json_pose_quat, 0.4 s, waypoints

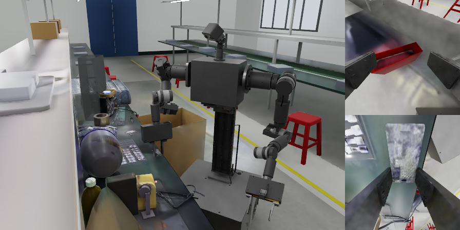R 527 -149 45, 9 12 -99, -77 63 0, 36. L 570 400 -100, 75 1 -66, 0 -100 -1, 86. Base. Head -43 49. Camera 1618 540 730, -82 -45 -34, -48 88 0
{"right": {"position": [0.527, -0.149, 0.045], "rotation": [0.067, -0.426, 0.902, 0.032], "gripper": 0.036}, "left": {"position": [0.570, 0.400, -0.100], "rotation": [0.004, -0.911, 0.002, -0.412], "gripper": 0.086}, "base": [0.000, 0.000, 0.000], "head": [-0.749, 0.849]}

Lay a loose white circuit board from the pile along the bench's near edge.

{"right": {"position": [0.533, -0.116, 0.021], "rotation": [0.074, -0.414, 0.907, 0.036], "gripper": 0.029}, "left": {"rotation": [0.005, -0.911, 0.002, -0.412]}}
